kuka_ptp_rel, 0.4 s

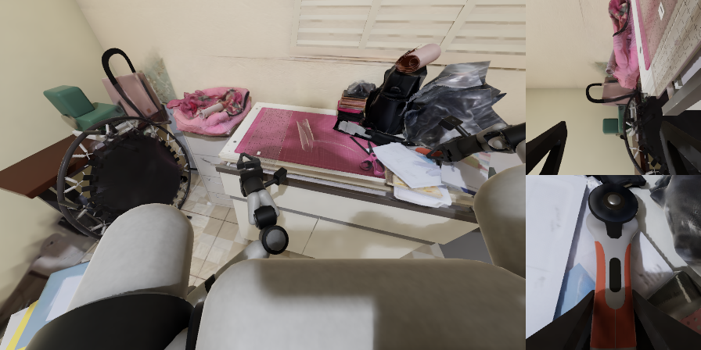R joints -18 62 10 -77 10 34 -61, 556 -575 32, 57 12 -81, 40 -91 14, 29. L joints 15 29 -50 -134 -122 68 -31, 468 126 63, 94 34 -1, -1 0 -100, 77. Torso joints 589. Base. Camera 66 63 429, 70 1 -72, 0 -100 -1

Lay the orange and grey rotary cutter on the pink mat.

R: PTP_REL {A1 1.56, A2 1.04, A3 1.24, A4 -1.77, A5 1.52, A6 0.36, A7 0.18}
R: GRIP(0.0)
L: GRIP(78.0)
